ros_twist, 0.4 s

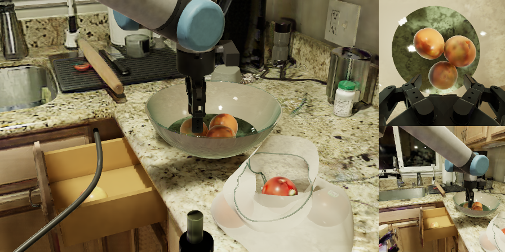R 618 58 77, 0 0 -100, -57 -82 0, 81. Camera 80 -570 488, 57 68 -46, 77 -64 0

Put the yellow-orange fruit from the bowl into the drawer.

twist: {linear: {x: -0.001, y: 0.000, z: -0.039}, angular: {x: 0.00, y: 0.00, z: 0.00}}
gripper: {position: 0.081}
